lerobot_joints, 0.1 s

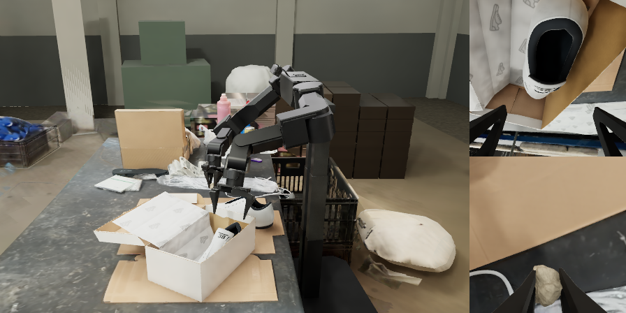R joints -50 2 80 -79 -50 -12 73, 398 135 48, 13 26 -96, 88 -47 -1, 23. L joints 81 -80 -94 81 -46 -64 23, 370 645 178, 20 33 -92, -94 34 -9, 95. Camera 484 1844 811, -10 -93 -34, -99 11 0
{"right_j1.pos": -50.0, "right_j2.pos": 1.6, "right_j3.pos": 79.7, "right_j4.pos": -79.4, "right_j5.pos": -49.6, "right_j6.pos": -12.0, "right_j7.pos": 72.8, "right_grip.pos": 23, "left_j1.pos": 81.1, "left_j2.pos": -79.9, "left_j3.pos": -94.3, "left_j4.pos": 80.5, "left_j5.pos": -46.1, "left_j6.pos": -63.8, "left_j7.pos": 23.1, "left_grip.pos": 95}

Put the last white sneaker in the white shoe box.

{"right_j1.pos": -53.1, "right_j2.pos": 5.7, "right_j3.pos": 78.6, "right_j4.pos": -85.0, "right_j5.pos": -52.0, "right_j6.pos": -11.0, "right_j7.pos": 78.2, "right_grip.pos": 18, "left_j1.pos": 77.1, "left_j2.pos": -84.3, "left_j3.pos": -89.5, "left_j4.pos": 87.3, "left_j5.pos": -29.3, "left_j6.pos": -65.2, "left_j7.pos": 3.0, "left_grip.pos": 96}
